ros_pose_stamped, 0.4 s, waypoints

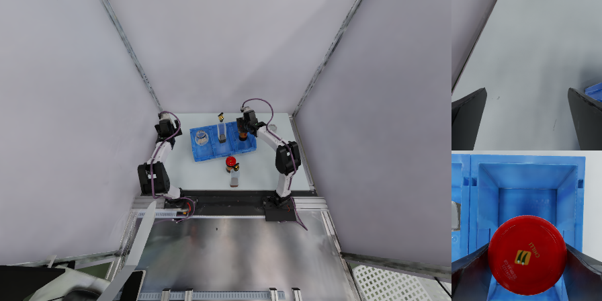R 482 -102 163, 74 19 -64, 25 -97 1, 68. L 427 396 193, 83 31 -46, 35 -94 -1, 87. Camera -196 20 977, 52 1 -86, 1 -100 0
right_pose: {position: {x: 0.4821, y: -0.1021, z: 0.1634}, orientation: {x: -0.899, y: -0.116, z: -0.419, w: 0.050}}
right_gripper: {position: 0.0677}
left_pose: {position: {x: 0.4275, y: 0.3963, z: 0.1931}, orientation: {x: -0.842, y: -0.150, z: -0.510, w: 0.096}}
left_gripper: {position: 0.0870}

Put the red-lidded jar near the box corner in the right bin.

right_pose: {position: {x: 0.5352, y: -0.0859, z: 0.1676}, orientation: {x: -0.865, y: -0.110, z: -0.484, w: 0.069}}
right_gripper: {position: 0.0266}
left_pose: {position: {x: 0.4276, y: 0.3962, z: 0.1933}, orientation: {x: -0.842, y: -0.150, z: -0.510, w: 0.096}}
left_gripper: {position: 0.0876}
